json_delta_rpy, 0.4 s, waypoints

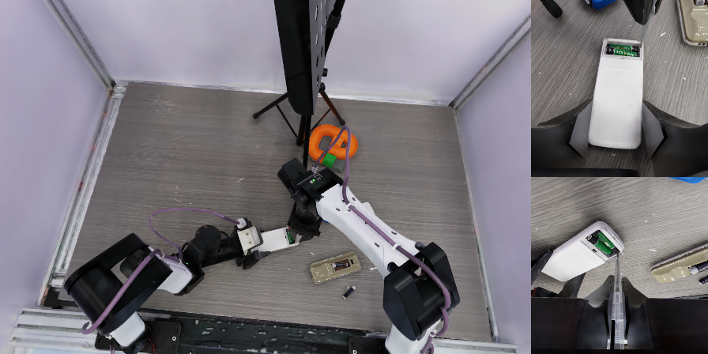R 261 -71 68, 0 0 -100, -28 -96 0, 10. L 247 18 19, 37 -87 -32, -92 -39 1, 56. Camera 61 6 892, 40 2 -92, 7 -100 1

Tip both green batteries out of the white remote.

{"right": {"position": {"x": 0.3, "y": -4.0, "z": -2.0}, "rotation": {"roll": 0.4, "pitch": -1.9, "yaw": 0.6}, "grip": 0.00}, "left": {"position": {"x": -0.2, "y": -0.2, "z": 0.1}, "grip": 0.18}}
